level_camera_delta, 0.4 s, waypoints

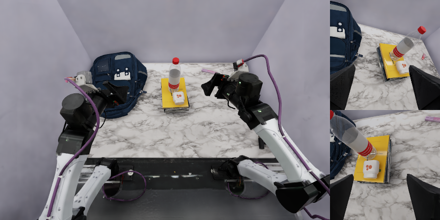R 217 552 441, -30 32 90, 92 34 19, 89. L -191 493 376, 24 8 97, 87 -47 -18, 89. Camera 853, 0 87 49, 100 0 0

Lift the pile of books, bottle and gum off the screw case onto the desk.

R484547600464472523500 L587598563474530460500
